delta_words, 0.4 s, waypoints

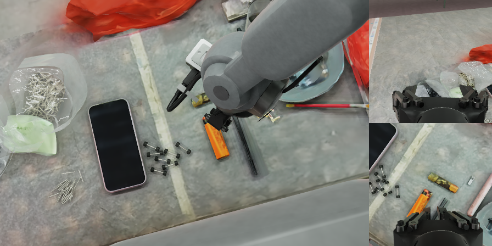R 73 1041 215, 0 100 0, 60 0 80, 16. L -386 872 83, 0 60 80, 100 -2 1, 89. Camera 1092, 0 98 19, 100 0 0

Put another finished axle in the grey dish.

R left 63 down 6 near 56 ccw 3
